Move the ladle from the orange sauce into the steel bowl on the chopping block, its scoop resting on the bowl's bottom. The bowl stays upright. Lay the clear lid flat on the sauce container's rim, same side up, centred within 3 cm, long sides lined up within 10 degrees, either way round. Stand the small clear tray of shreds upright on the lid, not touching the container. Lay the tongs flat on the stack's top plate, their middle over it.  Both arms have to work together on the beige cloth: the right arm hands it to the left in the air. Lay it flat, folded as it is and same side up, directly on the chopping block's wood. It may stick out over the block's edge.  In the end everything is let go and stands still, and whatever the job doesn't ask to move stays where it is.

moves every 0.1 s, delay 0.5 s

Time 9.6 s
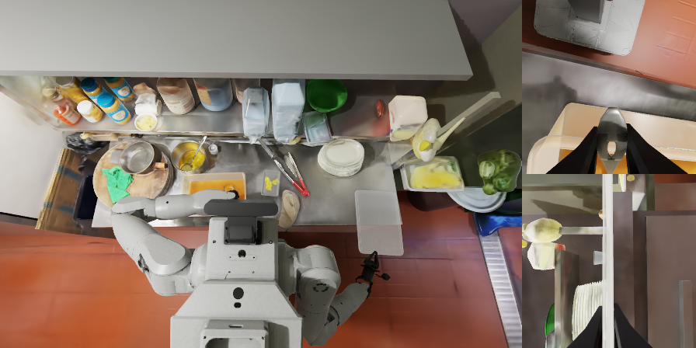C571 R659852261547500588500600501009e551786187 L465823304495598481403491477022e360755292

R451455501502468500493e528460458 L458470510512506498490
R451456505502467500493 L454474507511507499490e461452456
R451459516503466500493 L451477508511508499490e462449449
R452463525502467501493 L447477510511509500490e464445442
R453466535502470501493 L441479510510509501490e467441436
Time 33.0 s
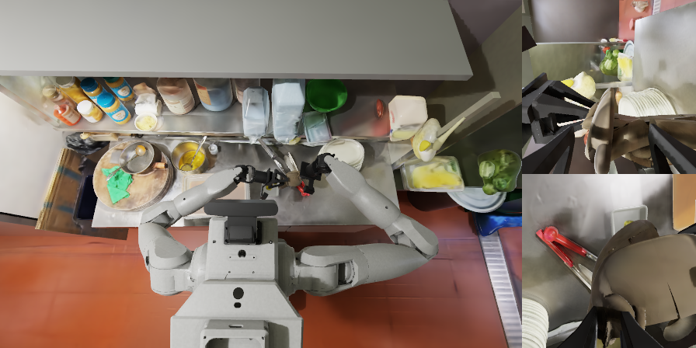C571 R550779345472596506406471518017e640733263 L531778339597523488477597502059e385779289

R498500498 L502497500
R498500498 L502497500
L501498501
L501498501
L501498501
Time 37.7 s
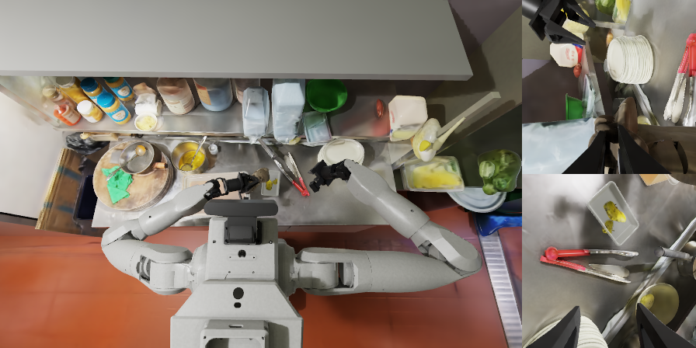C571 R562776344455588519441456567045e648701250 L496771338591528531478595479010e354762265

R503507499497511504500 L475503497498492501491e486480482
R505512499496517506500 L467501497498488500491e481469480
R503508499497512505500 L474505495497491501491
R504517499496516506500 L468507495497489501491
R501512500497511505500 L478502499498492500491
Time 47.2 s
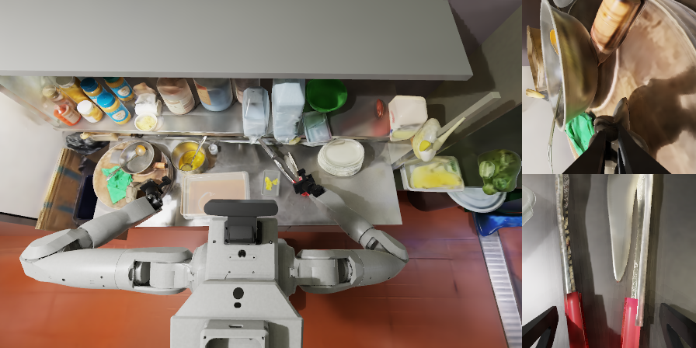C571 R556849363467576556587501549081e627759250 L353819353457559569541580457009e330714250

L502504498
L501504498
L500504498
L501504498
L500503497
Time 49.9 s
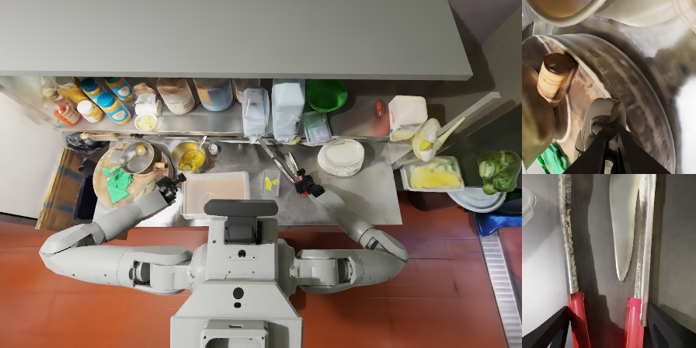C571 R556849363468576557587500549063e627759250 L369825355464573558545568442009e332723254

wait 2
R504492497500502500490 L498501502
R508484495500505500490 L497502503
R513471492500507500490 L496503504502500501491
R516462492501509500490 L494504505
R514451493502508500490 L493504505
R511446494501508500490 L496504504501500500491
R508441495501507501490 L498503502
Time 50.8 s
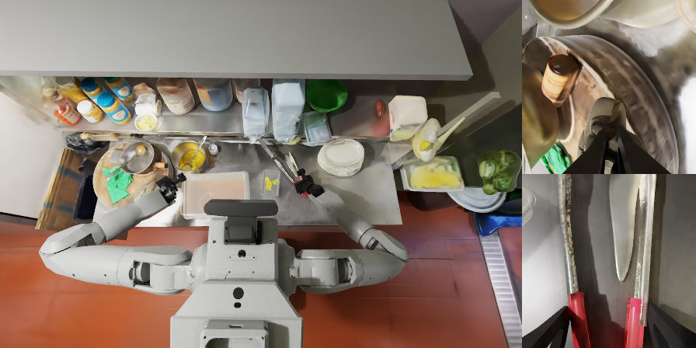C571 R557847361470577556589500547063e629757249 L369824355464572559543569442009e332723254

R507440497501506500490e517467494 L500502501
R517445503501505500490e517463497
R525454508501504500490
R540470512
R552477520501502499490
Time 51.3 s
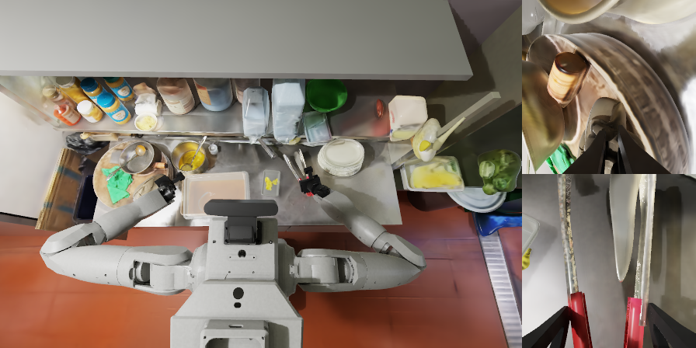C571 R563825358479577560595501532063e637743245 L366824357462570560542571444009e332724255

R559486525502503498490
R559493523
R556500520
R556502519
R554501521
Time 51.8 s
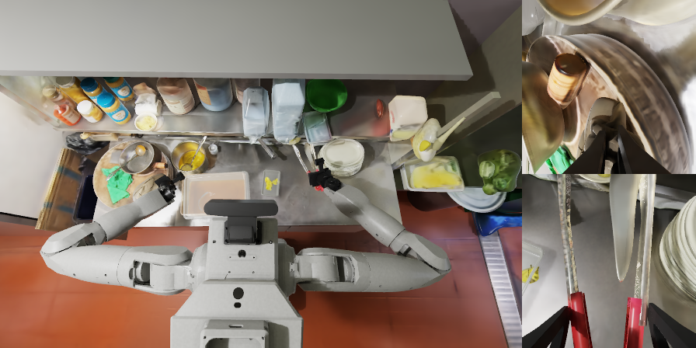C571 R576804362481577561596502527063e644725246 L366825358462570560542571444009e332724255

R553500522
R541502518 Le499496504
R531502516 Le499496505
R517505512 L499498503
R508507509 L499497504
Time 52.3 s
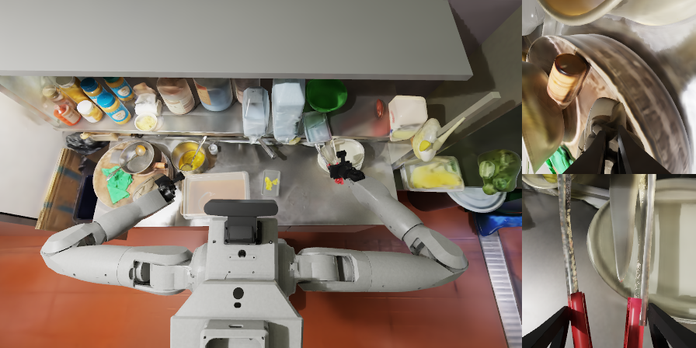C571 R604805371483578561597501525063e647714247 L366825358462570560543571444009e332724255

R503507507
R502505506e496516498 L500504496
R501501504 L500503497
R501500502
L500498501
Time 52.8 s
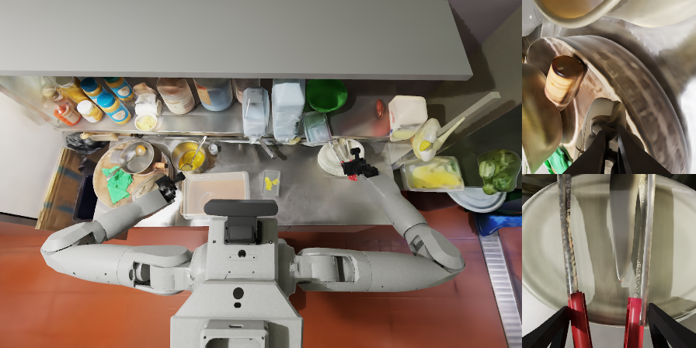C571 R619810376485578561597500524063e646718247 L367824359463570561543571445009e332723256

hold
R501499501
hold
R501499501
R500499501
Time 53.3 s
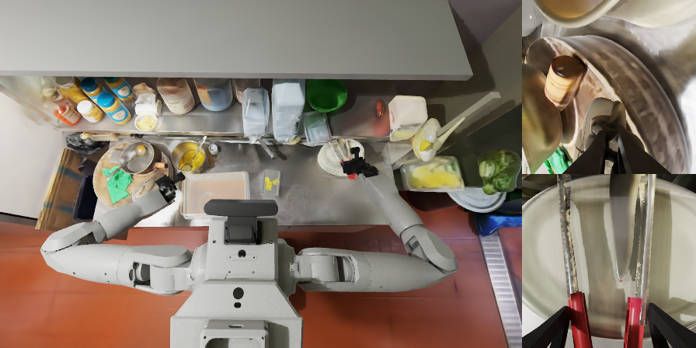C571 R618810378484577562597501524063e645723247 L367825358463570561542571444009e332723256

hold
R500499501500500500523 L499500500500500500529
R500500500500500500523 L500500500500500500529
R500500500500500500521 L500500500500500500523
L500500501500500500505
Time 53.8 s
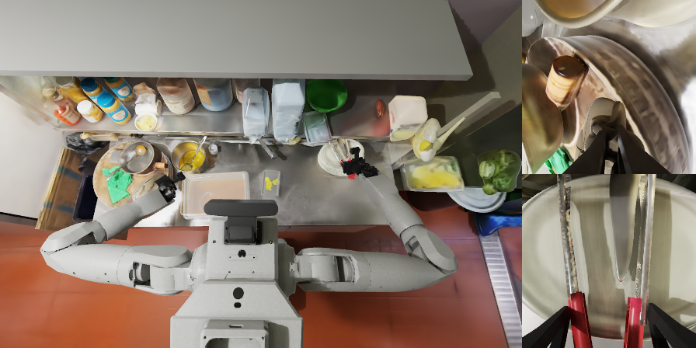C571 R618810378484576563597500525063e645723247 L367825358463570561542571444009e332723256

hold
hold
hold
hold
hold
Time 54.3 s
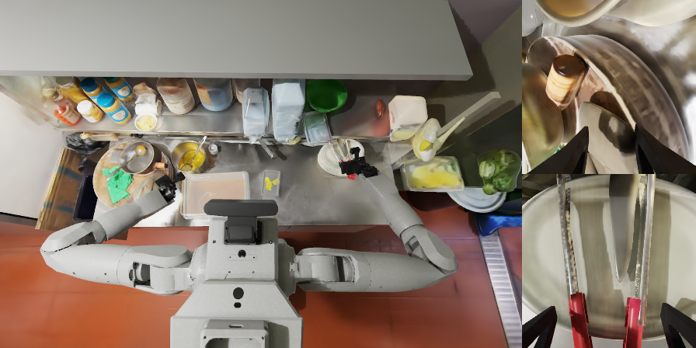C571 R618810378484576563597500525084e645723247 L366825358463570561542571444037e332723256

R501494493 L502498496
R501488486 L505496492
R503485481 L508491487
R502487485 L506493490
R502489485 L506493487
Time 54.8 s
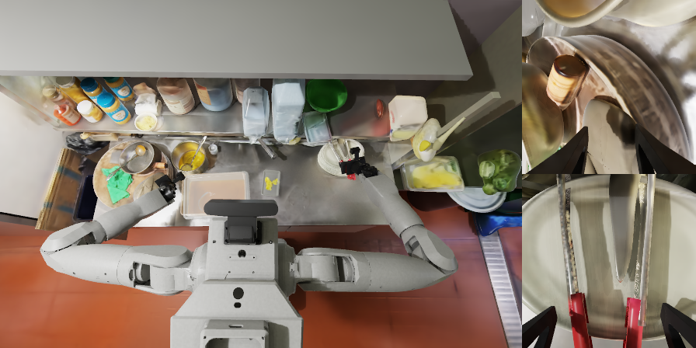C571 R618810378484576563597500525084e646719247 L366825358463570561542571444037e332723256

R501492486 L502495492
R494494477 L506486486
R494493485 L505488490
R488490479 L507482486
R472494471 L508472483
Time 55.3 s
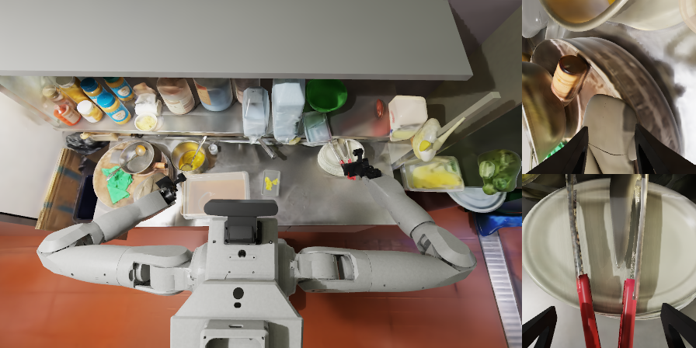C571 R619803373484575564597500524084e648703248 L369821355463570561543572445037e331720254

R458500459500499500500 L514462478
R443502459 L511463479
R442504460501500502500 L508471482
R442507463 L505485489
R441510465501501502500 L501494497
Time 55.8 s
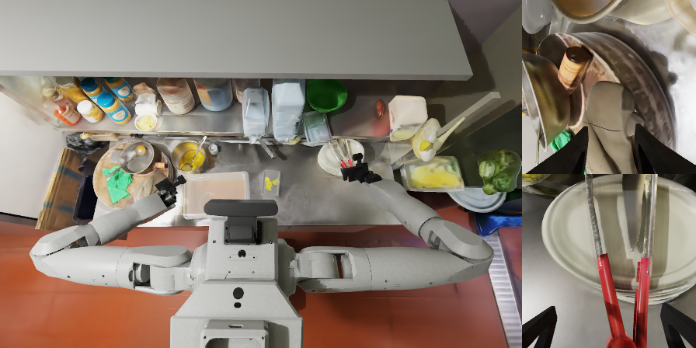C571 R615801361486576563597499524084e648688251 L373814348463570560543571444037e330714252

R447516474500503505500
R466514485499502505500
R472514491500503504500
R483508496500503501500
R475511498500503504500
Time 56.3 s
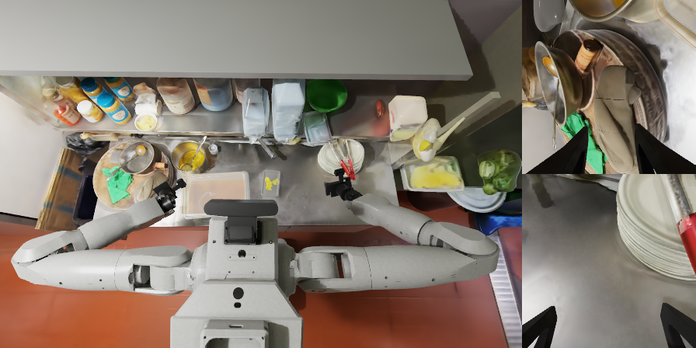C571 R588803344485574565597499524084e648687250 L376802341463570561542571444037e328705248

R479511497499503504500
R476513500500504505500
R480511500500503504500
R477512501500504505500
R483510501500504503500
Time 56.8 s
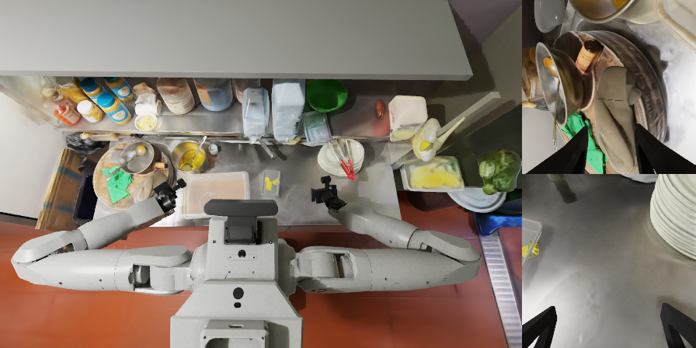C571 R574809339483574565598505520084e648704246 L376802341463570561542571444037e328705248

R480513502500505504500
R482509503500503504500
R478513503499504504500
R481511501499504503500
R476513503500505505500
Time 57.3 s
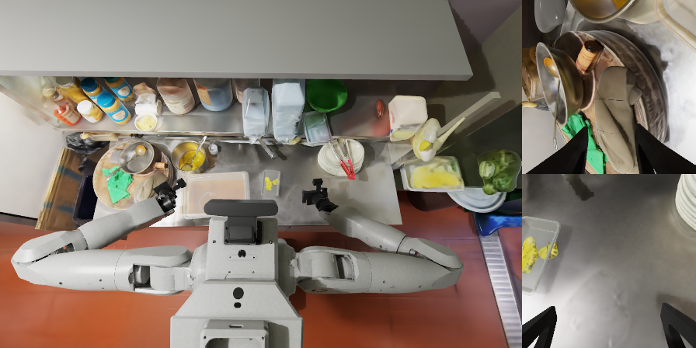C571 R564815339482573566598512514084e645721241 L376802341463570561542571444037e328705248

R479511502500503504500
R472517503500505505500
R463521504500508507500
R452528505499510509500e454569486
R443532503499510511500e445573485
